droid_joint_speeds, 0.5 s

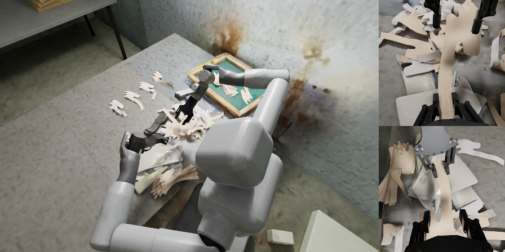R joints -66 89 60 -109 51 20 58, 368 -240 209, 22 69 -69, 95 -30 1, 49. L joints -81 20 87 -88 -55 43 -37, 399 -134 160, -4 -65 -76, -100 6 0, 22. Camera 48 234 1023, 27 -48 -84, -87 -49 0

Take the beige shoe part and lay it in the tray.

[-0.15, 0.29, -0.12, 0.02, 0.15, -0.10, -0.38, 0.31, 0.00, 0.00, 0.00, 0.00, 0.00, 0.00, 0.00, 1.00]
